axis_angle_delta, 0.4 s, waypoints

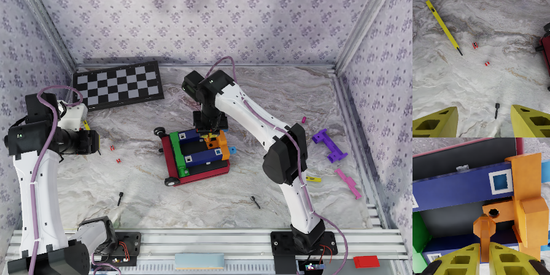R 309 -10 154, 1 6 -100, 7 -100 -6, 6. L 223 334 257, 47 -2 -88, 0 -100 2, 41. Camera -170 -2 953, 50 0 -86, 0 -100 0

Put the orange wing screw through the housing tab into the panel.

right position: -0.3 -0.6 -0.6; rotation: -0.95 0.11 -0.29 3.3; gripper: 0.0
left position: 0.3 0.6 -0.1; rotation: 0.60 0.19 0.77 1.9; gripper: 4.2
